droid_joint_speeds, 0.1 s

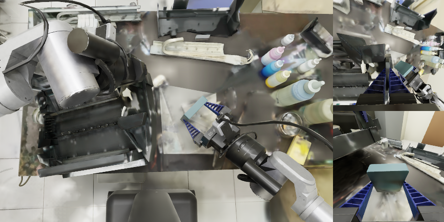R joints 0 -56 40 -104 8 -8 -47, 343 -144 88, 66 66 -37, 70 -71 -1, 81. L joints -65 48 -50 -104 70 75 14, 414 31 212, 23 -35 -91, 14 -91 38, 9. Camera 227 0 846, 15 -7 -99, -1 -100 7

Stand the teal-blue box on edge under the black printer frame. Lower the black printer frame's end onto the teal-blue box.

[-0.73, -0.16, 0.61, 0.55, 0.09, -0.70, 0.20, 0.40, -0.01, 0.00, 0.00, 0.01, 0.02, 0.02, 0.01, 1.00]
